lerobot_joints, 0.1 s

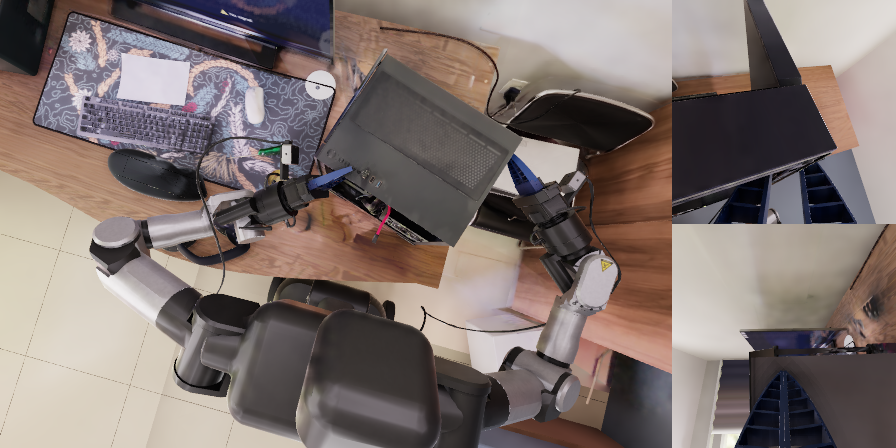R joints -12 -57 -7 -87 40 -50 97, 498 -270 343, 69 72 0, 0 -1 -100, 0. L joints -28 75 -58 -124 60 -43 9, 367 66 369, 53 -77 37, -22 30 93, 23. Camera 215 54 1076, 6 1 -100, 26 -96 0
{"right_j1.pos": -12.3, "right_j2.pos": -56.5, "right_j3.pos": -6.9, "right_j4.pos": -87.4, "right_j5.pos": 39.6, "right_j6.pos": -50.4, "right_j7.pos": 97.1, "right_grip.pos": 0, "left_j1.pos": -27.5, "left_j2.pos": 75.3, "left_j3.pos": -57.8, "left_j4.pos": -124.2, "left_j5.pos": 60.2, "left_j6.pos": -43.0, "left_j7.pos": 9.3, "left_grip.pos": 23}

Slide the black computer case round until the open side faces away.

{"right_j1.pos": -13.6, "right_j2.pos": -56.6, "right_j3.pos": -6.1, "right_j4.pos": -86.6, "right_j5.pos": 39.9, "right_j6.pos": -50.4, "right_j7.pos": 97.3, "right_grip.pos": 0, "left_j1.pos": -26.9, "left_j2.pos": 75.4, "left_j3.pos": -57.6, "left_j4.pos": -124.7, "left_j5.pos": 60.8, "left_j6.pos": -43.0, "left_j7.pos": 10.3, "left_grip.pos": 0}
